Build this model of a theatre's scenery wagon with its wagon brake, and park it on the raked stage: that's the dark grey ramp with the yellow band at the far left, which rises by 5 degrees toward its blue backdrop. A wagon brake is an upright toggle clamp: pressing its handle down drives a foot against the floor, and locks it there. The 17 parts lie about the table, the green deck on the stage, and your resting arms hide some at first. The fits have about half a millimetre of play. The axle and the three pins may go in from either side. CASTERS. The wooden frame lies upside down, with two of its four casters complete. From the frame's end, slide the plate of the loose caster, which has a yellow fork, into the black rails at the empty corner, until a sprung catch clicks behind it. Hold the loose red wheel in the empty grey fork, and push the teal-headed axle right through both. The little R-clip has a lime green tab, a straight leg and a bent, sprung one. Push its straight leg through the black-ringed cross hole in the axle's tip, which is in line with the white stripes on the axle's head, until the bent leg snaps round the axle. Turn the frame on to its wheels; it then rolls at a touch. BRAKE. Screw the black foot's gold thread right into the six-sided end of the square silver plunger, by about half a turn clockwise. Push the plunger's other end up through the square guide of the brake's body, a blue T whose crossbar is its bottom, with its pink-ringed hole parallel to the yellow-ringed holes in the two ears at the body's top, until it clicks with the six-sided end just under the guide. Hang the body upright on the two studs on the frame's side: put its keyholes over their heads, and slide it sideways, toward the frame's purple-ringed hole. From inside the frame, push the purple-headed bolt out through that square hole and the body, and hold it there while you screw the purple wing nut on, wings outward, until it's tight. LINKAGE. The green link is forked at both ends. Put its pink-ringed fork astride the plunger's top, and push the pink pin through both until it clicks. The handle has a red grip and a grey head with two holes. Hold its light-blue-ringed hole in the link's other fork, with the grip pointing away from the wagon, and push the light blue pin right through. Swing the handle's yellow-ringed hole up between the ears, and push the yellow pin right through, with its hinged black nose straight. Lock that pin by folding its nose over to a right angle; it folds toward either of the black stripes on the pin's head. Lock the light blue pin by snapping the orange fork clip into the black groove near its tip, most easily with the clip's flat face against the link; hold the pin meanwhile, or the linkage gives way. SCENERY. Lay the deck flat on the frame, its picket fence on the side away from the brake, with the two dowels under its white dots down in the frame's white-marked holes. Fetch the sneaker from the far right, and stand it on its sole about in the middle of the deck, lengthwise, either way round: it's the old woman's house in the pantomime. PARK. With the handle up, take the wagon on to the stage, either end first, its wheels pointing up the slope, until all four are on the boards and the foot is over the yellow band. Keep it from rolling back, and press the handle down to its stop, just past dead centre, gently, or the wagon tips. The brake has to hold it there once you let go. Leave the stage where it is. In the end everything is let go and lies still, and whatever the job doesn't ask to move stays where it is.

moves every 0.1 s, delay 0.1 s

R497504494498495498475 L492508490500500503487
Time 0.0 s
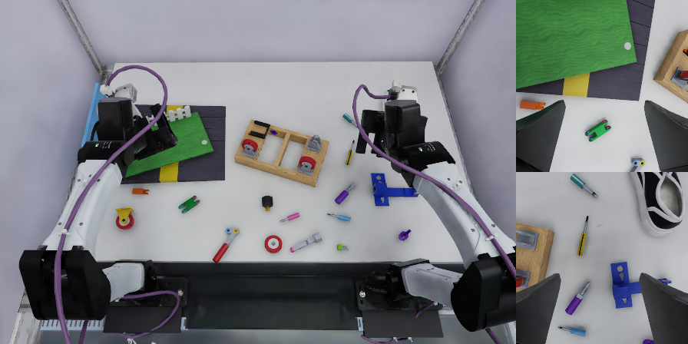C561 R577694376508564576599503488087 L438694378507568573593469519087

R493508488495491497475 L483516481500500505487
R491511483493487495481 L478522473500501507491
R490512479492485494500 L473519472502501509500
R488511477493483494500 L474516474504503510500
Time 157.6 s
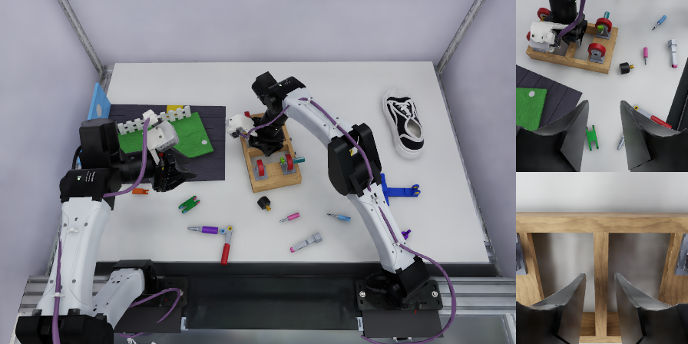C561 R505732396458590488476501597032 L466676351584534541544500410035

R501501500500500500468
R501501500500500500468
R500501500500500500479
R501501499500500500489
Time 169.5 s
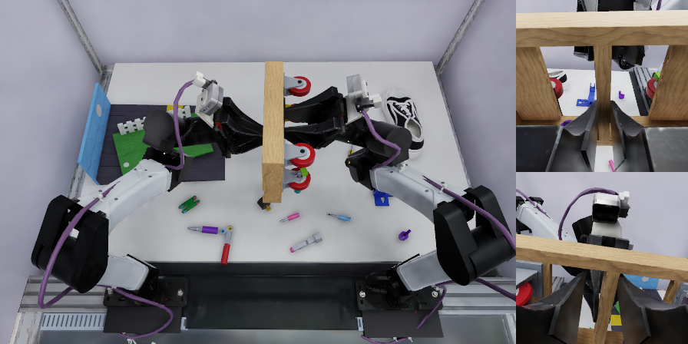C561 R512640353410456495499491600036 L509653356598480500499494400012

R495522508491499495500 L499489500506498495490
R495521507491499495500 L499490500505498495490
R497517504493499496500 L499491501504498496490
R509515501496499494500 L499493501503498497490
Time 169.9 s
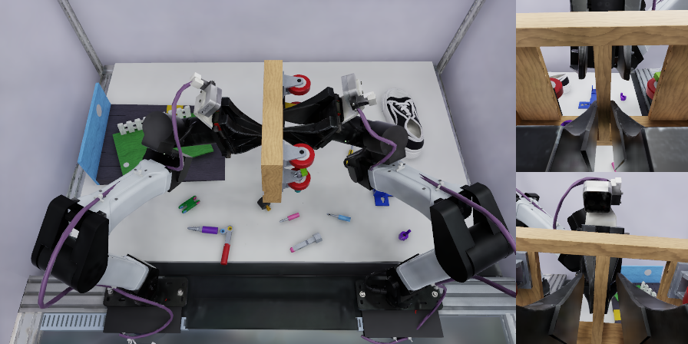C561 R511644355409459498499497600036 L509652356598478499499497400012

R520514499499499491500 L499495502
R530517497500500488500 L500498502
R537516494502501486500
R533519487500503484512
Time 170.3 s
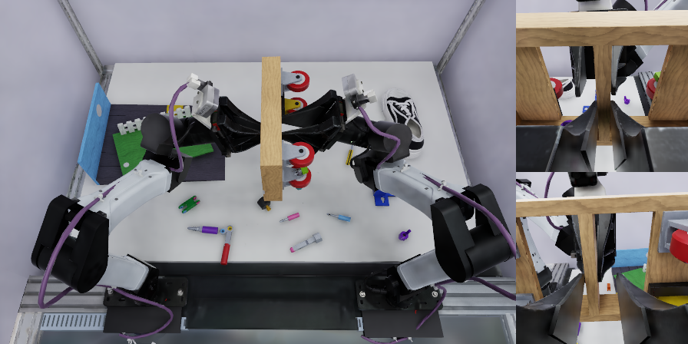C561 R516651357406466502500504600036 L509650356597476500500500400012

R528524484499505482512
R522531485496508480509
R519536490495511480500
R518543495492513479507
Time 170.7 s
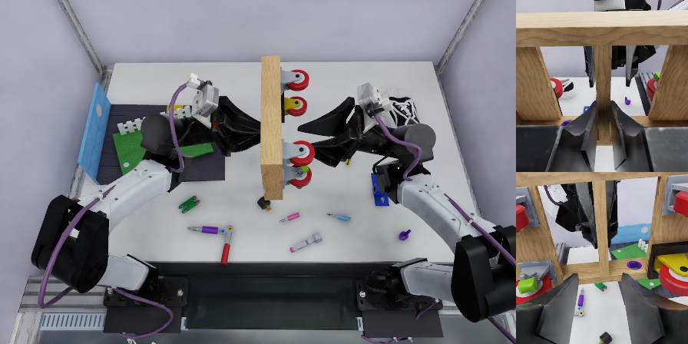C561 R526655352402483510509505599048 L509650356597476501501500400012

R519549497490515478507
R521552499489517478506
R522551499490518477500
R523548498491518477500 L499509505494496505490
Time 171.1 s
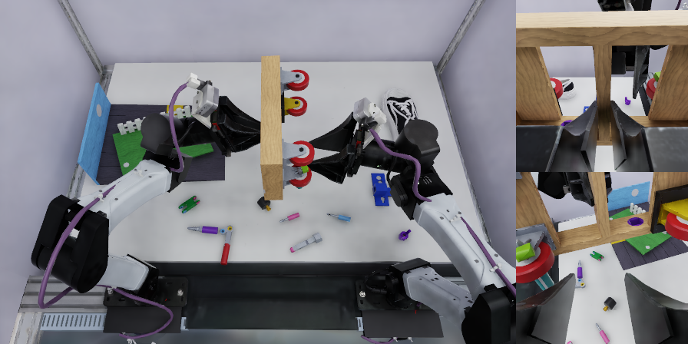C561 R531668350403503524524514596055 L509650356597476501501500400012

R524545497492517477500 L499518510489491510490
R524540496493516478500 L498525515485486515490
R523535494495516478500 L496526516485484517490
R521532493496515478500 L496526515487484518490
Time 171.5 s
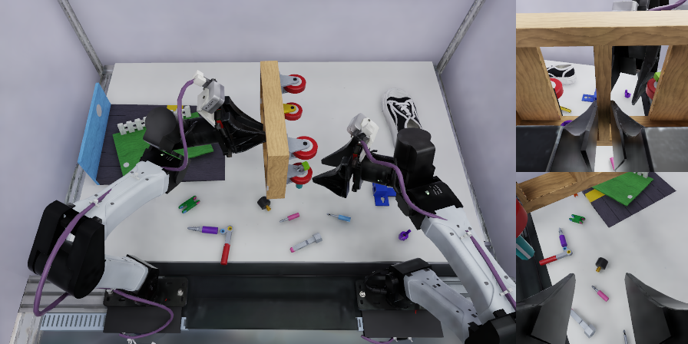C561 R537681349411525538543519588055 L508656359598485511509487401012

R521530493496514479500 L496525515487485519490
R523530495496515479500 L497520515489486518490
R524531496495516479500 L496514512490487518490
R523532496495515479500 L497510510491489516490
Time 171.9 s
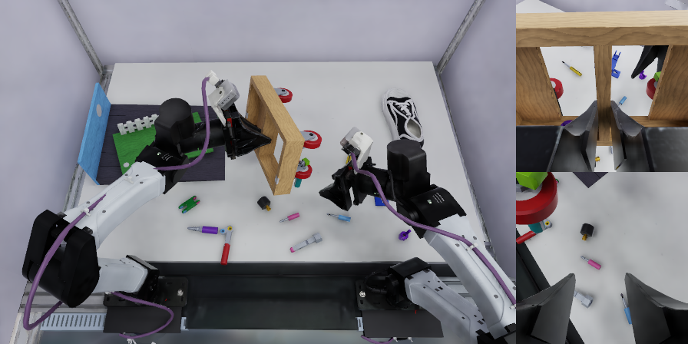C561 R543691346425547547559515579055 L507668366594509532533470410012

R523533496495516479500 L498508508491491516490
R524534496494517480500 L500509508491492515490
R524533497494517481500 L501511510490492515490
R518520500497513487500 L502513510488492514490
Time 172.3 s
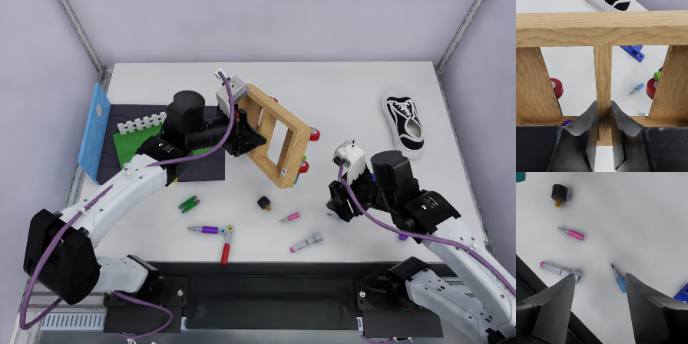C561 R549702343444566551571507570055 L504676371584531545554466423012

R511508504500509493500 L502512510488492514490
R504499505502505498500 L503510510488492512490
R499495505503502501500 L504507510488491511490
R496494505504500502500 L505507510487491510490
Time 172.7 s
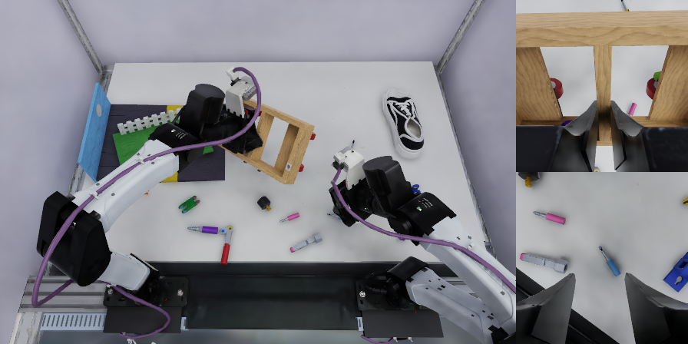C561 R554707342456573553578501563055 L502686375567554550572468438012

R495494504504499502500 L506507511486490510490
R494494504503499502500 L507508510485490509490
R495495504503499502500 L507510510484489509490
R496495505503499502500 L506511508483488509490
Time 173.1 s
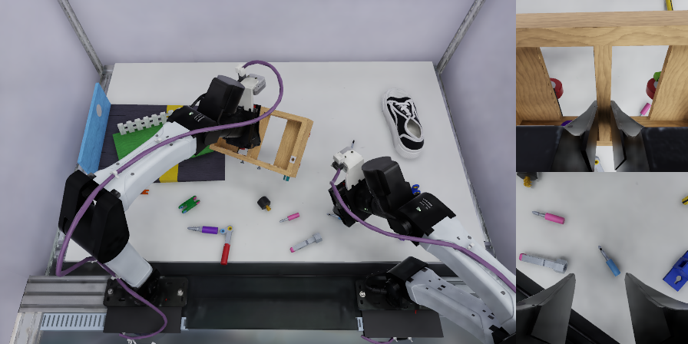C561 R553707342456572553578501563055 L500694381546573550586475456012

R497495504503500502500 L506513507482488510490
R498497502 L505514506482487510490
L504515504481487510490
L502517502480486510490
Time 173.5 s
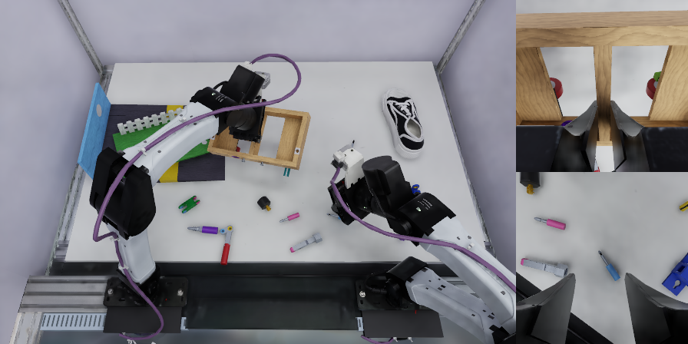C561 R552706343455570555578501563055 L501701387527585544595483473012

L500518501479486511490
L499519499479485512490
L497520497478485513490
L495513490482489509490
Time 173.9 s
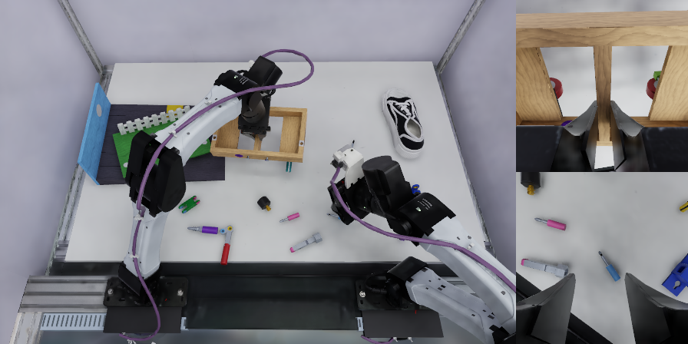C561 R552706343455570555578501563055 L502708394510593535599494490012

L493512484483492507490
L490510479485494505490
L493508482487495504490
L497506485489497501490
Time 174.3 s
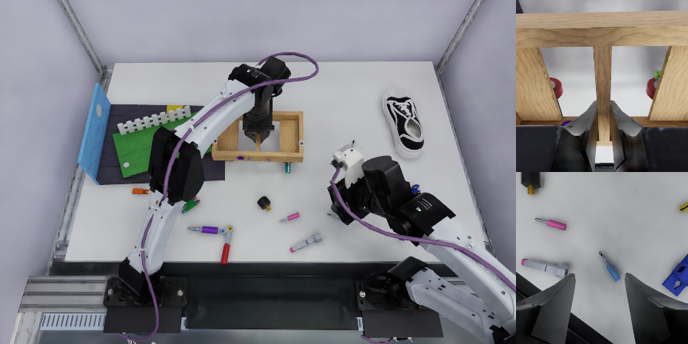C561 R552706343455570555578501563055 L501713394500596528600500498012

L498506485490498500490
L498505484491499499490
L499504484492500499490
L499505484492501499490
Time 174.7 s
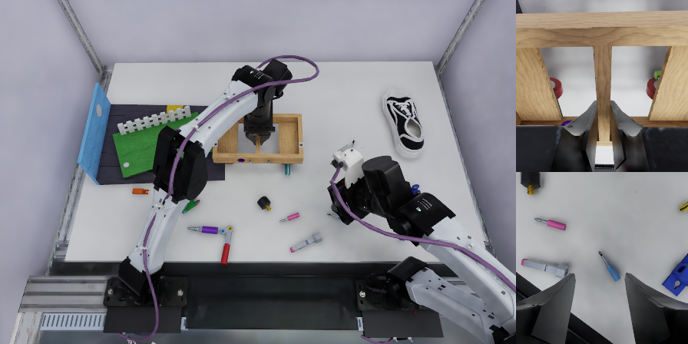C561 R552706343455570555578501563055 L501716395498596526600502500012

L499508484492501499490
L499510484492501498490
L499507485492501498490
L498504485493501499490
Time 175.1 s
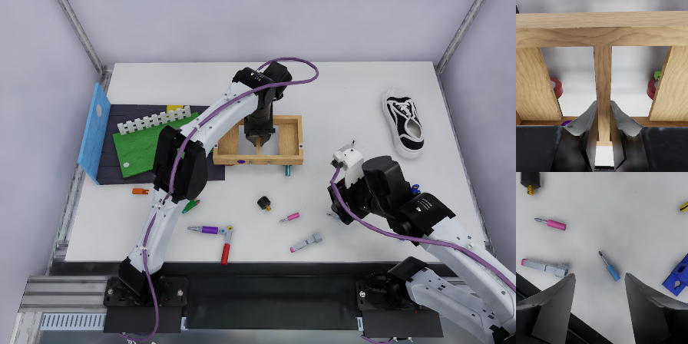C561 R552706343455570555578501563055 L501718395499597526600501501012

L496503484493501500490
L496503484493501500490
L496503484493501500490
L496503484492501500490
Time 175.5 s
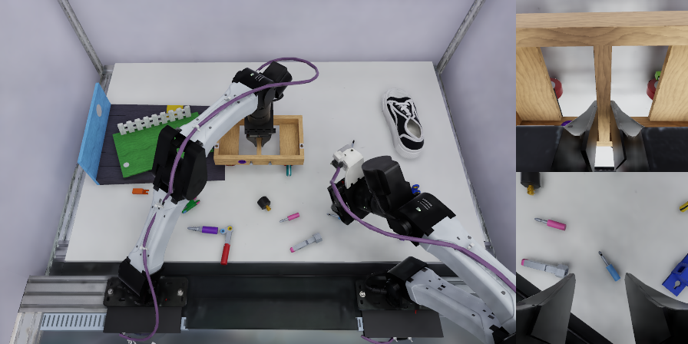C561 R552706343455570555578501563055 L501718394499597526600501501012

L496503484492501500490
L497503485492501500490
L497503485493501500490
L497503487493501500490
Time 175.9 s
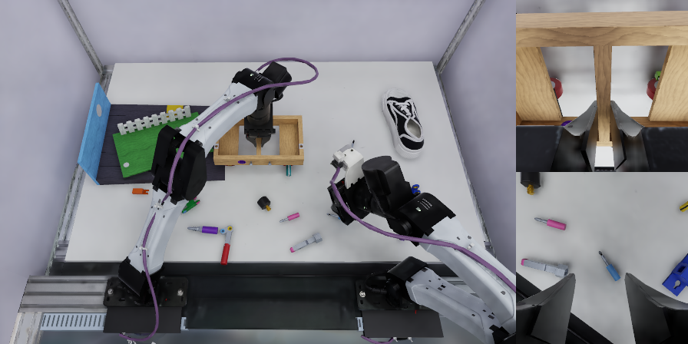C561 R552706343455571555578501563055 L501718394499597526600501501012

L498503488494501500490
L499503490495501500490
L499502495
hold
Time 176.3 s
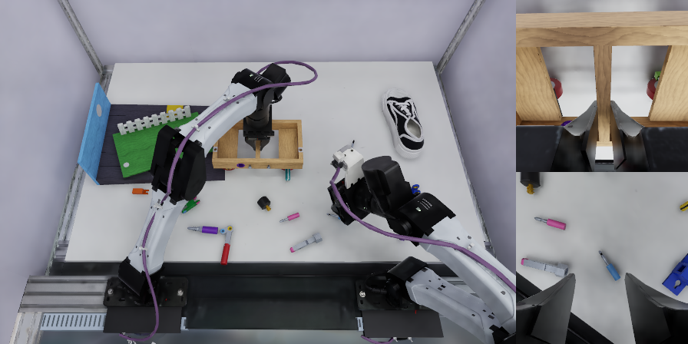C561 R552706343455571555578501563055 L500718391499598522600501500012

hold
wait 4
L500501500500500500525
L500501500500500500525
L500500500500500500523
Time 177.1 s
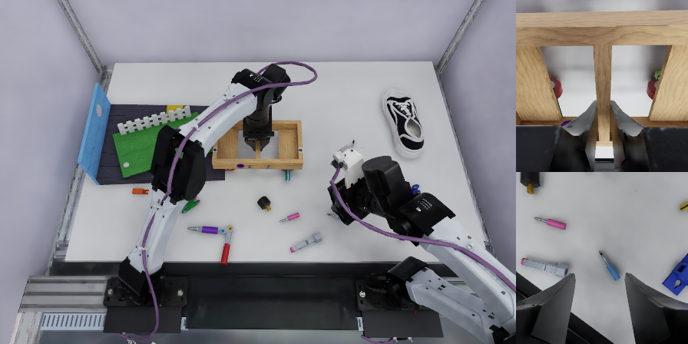C561 R552706343455571555578501563055 L500719390499598520600501500024

L501496505503500500500
L502482505504500500500
L502469503504500500500
L502457501505500498500
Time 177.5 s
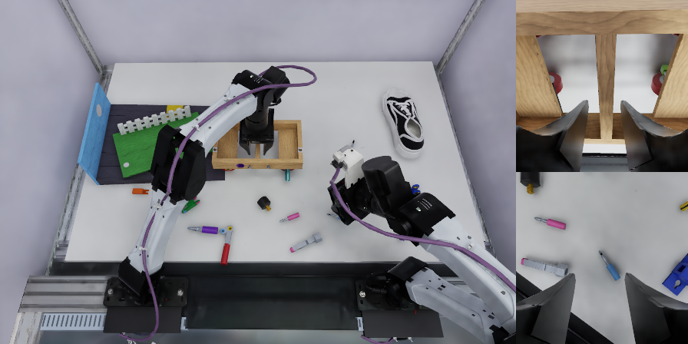C561 R552706343455571555578501563055 L499718388499599517600501500036

L502452498505500498500
L495460491504500492510
L490461486505500486510
L486465484507500478508
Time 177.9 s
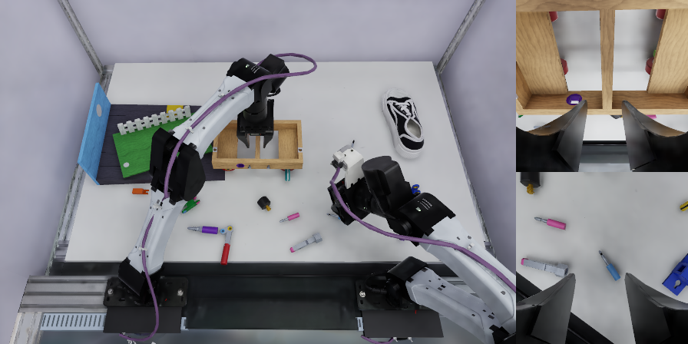C561 R552706343455571555578501563055 L498709386501599517600499500042

L490464491512499472500
L495467501515499468505
L501472505516501468505
L504475505516502468505
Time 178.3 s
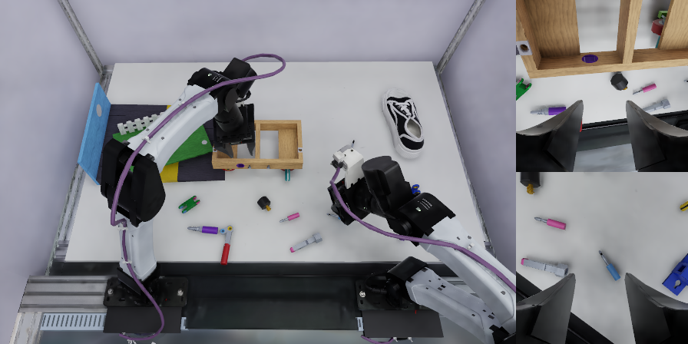C561 R552706343455571555578501563055 L489700375523595520597476504051

L504475504515503468500
L502472503516503467500
L501469503516503467500
R488504504501500501500 L500468501517503467500
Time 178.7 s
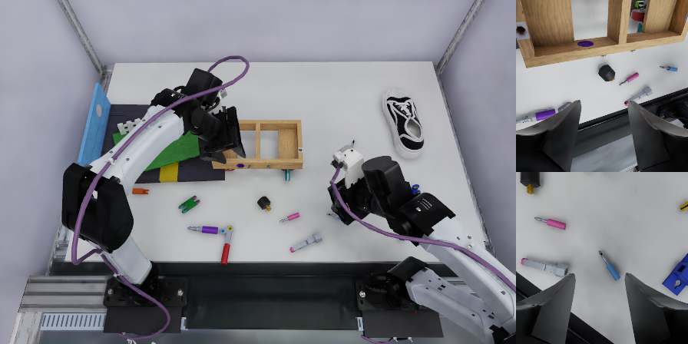C561 R552706343455571555578501563055 L485698371543586526589454504052

R475509506503500503500 L500467500516503467500
R463512510505501504500 L502468501515504470500
R457512516507503506500 L503468502514503472500
R455508522509505507500 L503469503514503475500
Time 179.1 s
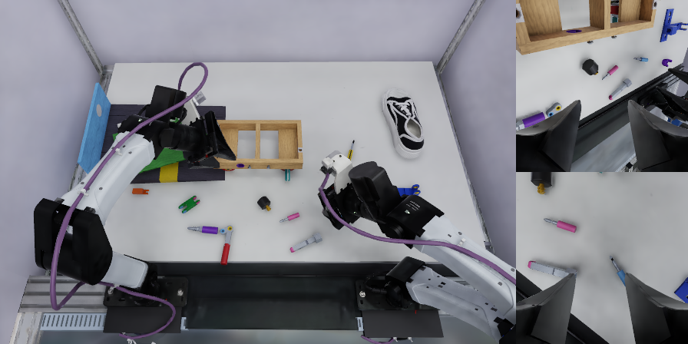C561 R546710341453571553575500566055 L481694366563570533574433500052

R454504525511506509500 L502471501513503476500
R452502526511506510500 L500471500512503477500
R452499525512506512500 L499471499512503477500
R451499525512506512500 L497471498512503477500
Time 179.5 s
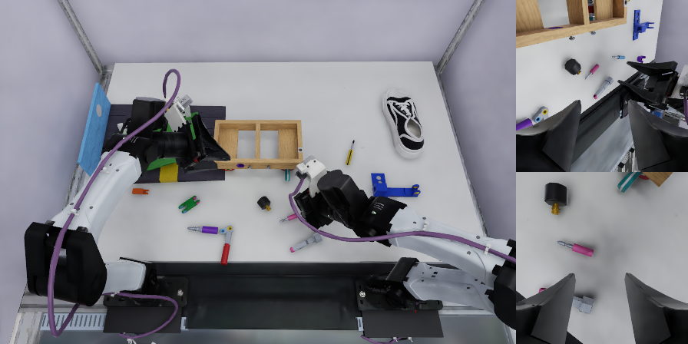C561 R531718345452568556575499566055 L479690363576553538558419496052

R451500524512506512500 L496471497512503477500
R453499523511506512500 L496471497512503479500
R463494521510505511500 L499473500511503483500
R467489520509505511500 L500475500510503485500
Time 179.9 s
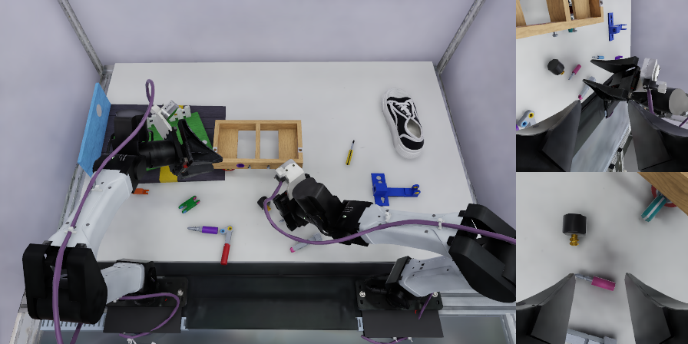C561 R521723347451564560576498565055 L476687360583538541544411494052

R469484520509505511500 L500477501510503487500
R469486518508504510500 L498480500509502488500
R470485517508503509500 L498481501509502490500
R471482517508503509500 L499481501509502492500
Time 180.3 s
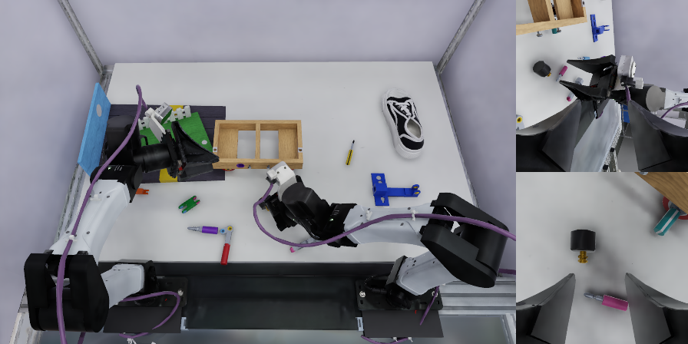C561 R515726349450560563578498563055 L475684359587528541534407491052

R474480516507503509500 L499483502509502493500
R476481515506503509500 L499485502508502494500
R478483514506503508500 L498486502508502494500
R478484513506502508500 L498486502507502494500
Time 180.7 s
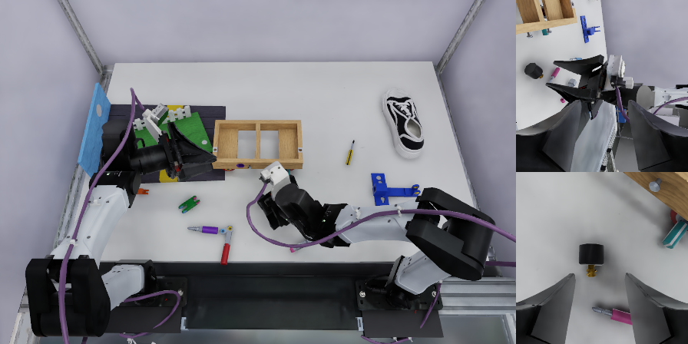C561 R511726350449557565578498562055 L475683358588522542529405489052

R478485513505502507500 L498487502507502495500
R481483512505502507500 L499488502507501496500
R483482512505502507500 L500489503507501497500
R486482511505502507500 L500490503507501498500
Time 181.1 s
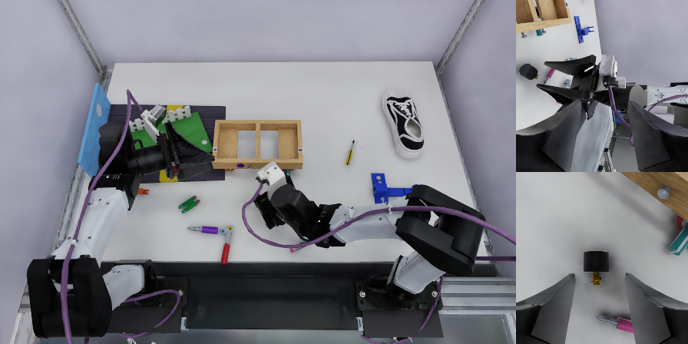C561 R509727351449556566578498562055 L474682358589518541525404488052

R487483510504502506500 L500490504507501499500
R488484509503502505500 L500491504506501499500
R489485509503502505500 L500492504505501499500
R490487508503501505500 L500494503504500500500
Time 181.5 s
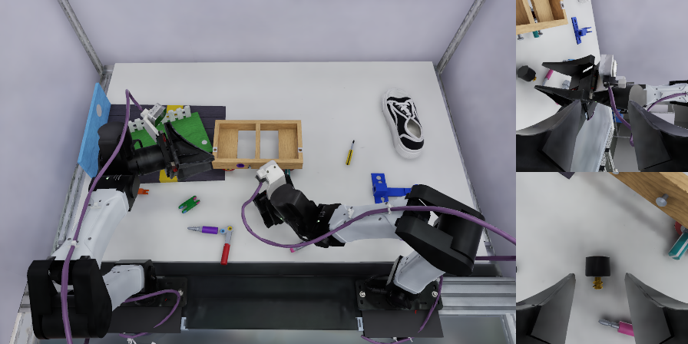C561 R507725352448554567579499562055 L474680358590516541524404485052

R494492505502501503500 L500496503503500500500
R498497502 L500498503
R499499501 L500498502
R500499500 L500499502
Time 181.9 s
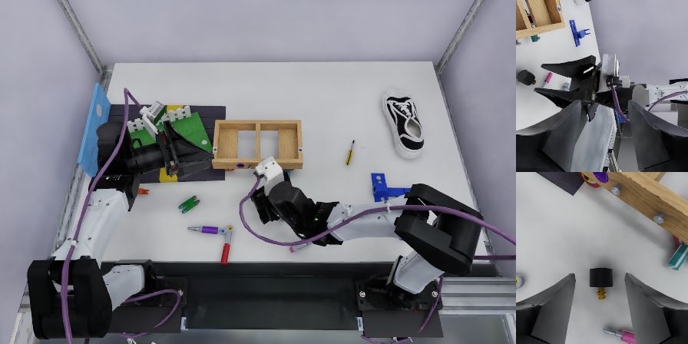C561 R505723353447550568579501561055 L474679358590515542524405482052

hold
hold
hold
hold
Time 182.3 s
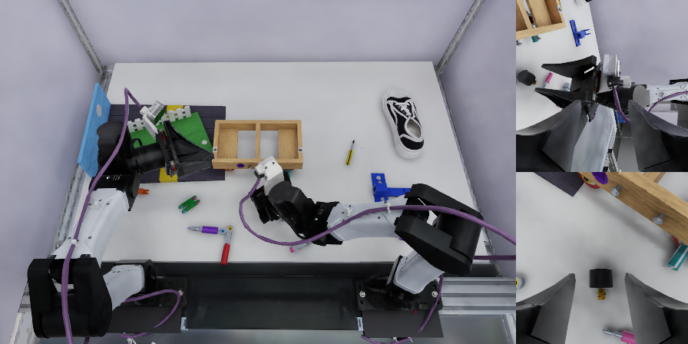C561 R505723353447550568579501561055 L474680358590515541524405482052

hold
hold
hold
hold
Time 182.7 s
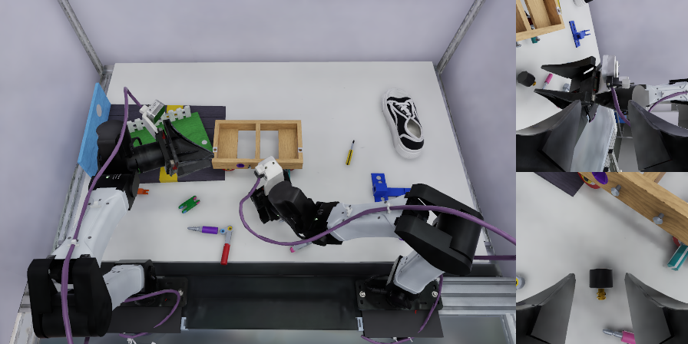C561 R505723353447550568579501561055 L474679359590514542524405482052

hold
R500509500
R500516500
R500520500500499500500
R502523499
R504522498
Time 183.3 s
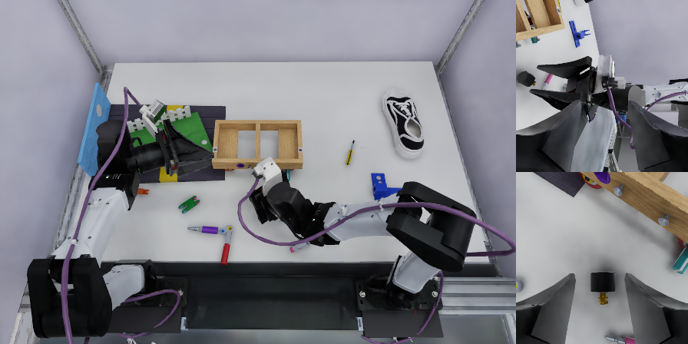C561 R504726354447549569579501561055 L474679359590515542524405482052

R506522497
R507520497
R507519497
R507518497
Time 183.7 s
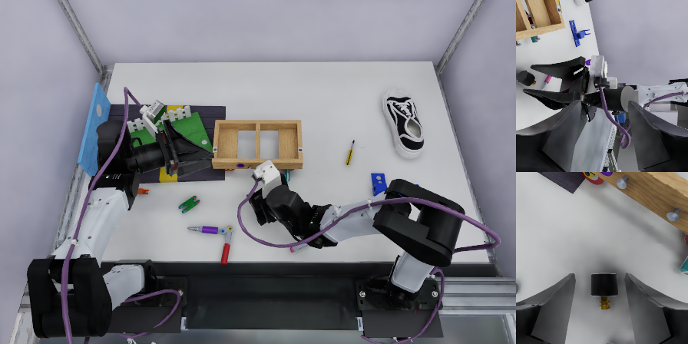C561 R503728354446549569579501561055 L474679359590515541524405482052

R508520496
R509520496498498497500
R509518496498498497500
R508514496498499498500
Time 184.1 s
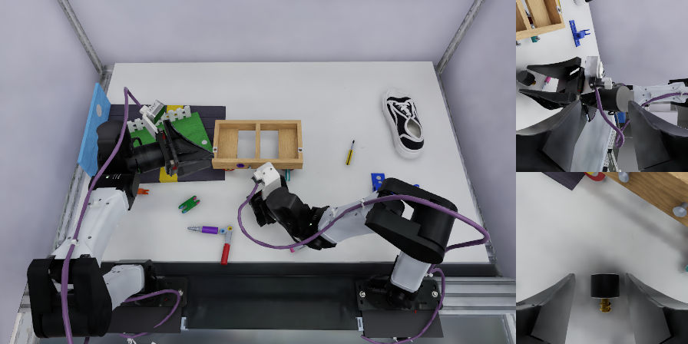C561 R503731355446548569579502561055 L474679359590515541524405482052

R508512495498499498500
R509513495498499497500
R510513496498499497500
R510513496498499497500
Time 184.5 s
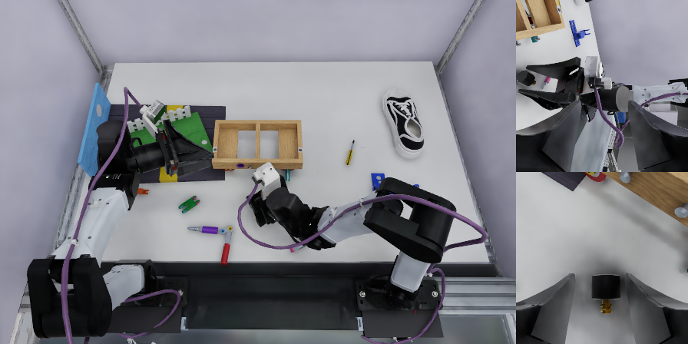C561 R503731354446548569579502561055 L474679359590515541524405482052

R508512496498499497500
R505508497
R502503499
hold
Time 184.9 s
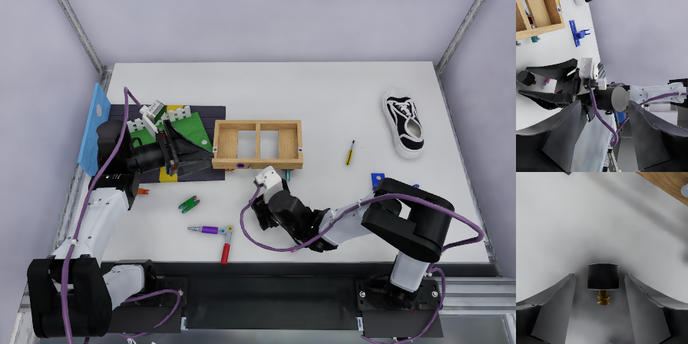C561 R505734353446551568579501562055 L474679359590515541524405482052

hold
hold
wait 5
R500499501501500500463
R500499501500500500463
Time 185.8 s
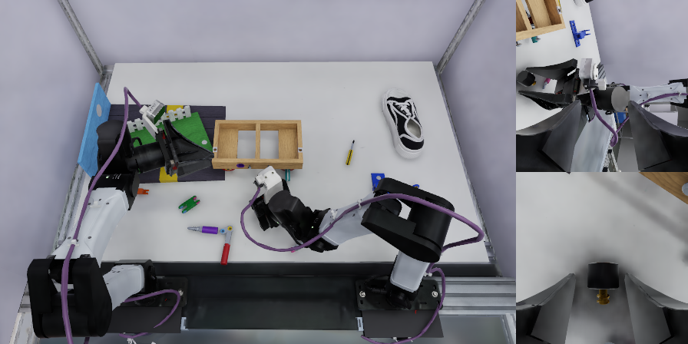C561 R505734353446551567578501562046 L474679359590515542524405482052

R500499501500500500472
R500500500500500500489
R500500500500500500489
R500500499500500500489
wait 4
R500486500500498500490
R500472500
R502462501503490501490
